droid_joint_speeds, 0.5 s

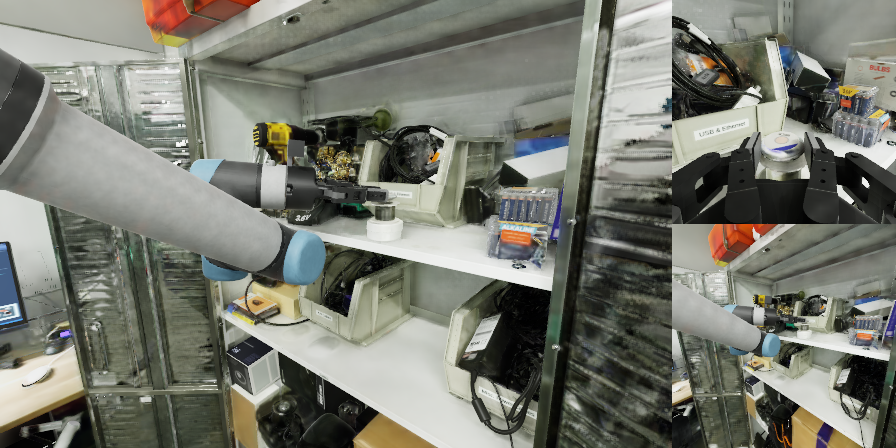R joints -176 -55 87 -202 -137 8, 760 1 399, 71 -69 -12, -69 -72 -1, 38. Camera 254 -301 473, 77 60 -21, 60 -80 -3

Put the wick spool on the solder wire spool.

[0.00, -0.01, 0.00, 0.00, 0.00, -0.01, 0.28]
